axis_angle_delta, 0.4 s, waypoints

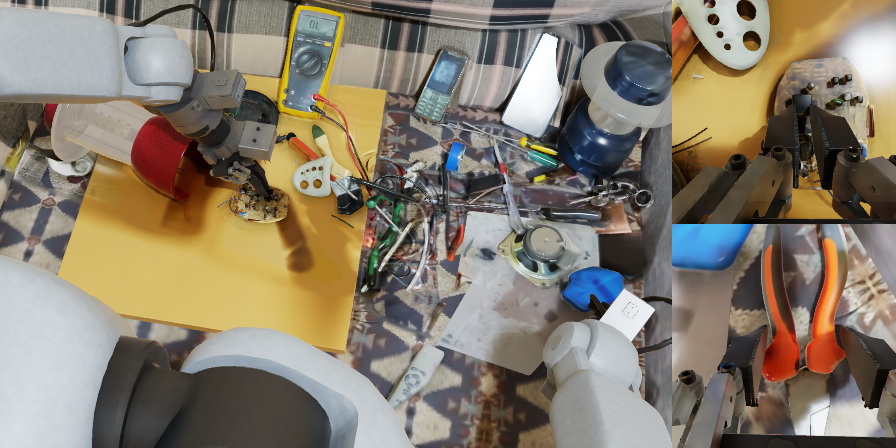R 360 -584 -3, 41 -25 -88, -52 -86 0, 50. L 527 -65 35, -1 -43 -90, -100 2 1, 12. Camera -125 -290 1121, 49 8 -87, 17 -99 0

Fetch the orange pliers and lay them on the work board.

right position: 0.0 0.0 0.0; rotation: 0.85 -0.07 -0.52 0.1; gripper: 4.2
left position: 0.4 0.3 -1.4; rotation: 0.48 -0.41 -0.78 0.7; gripper: 0.0
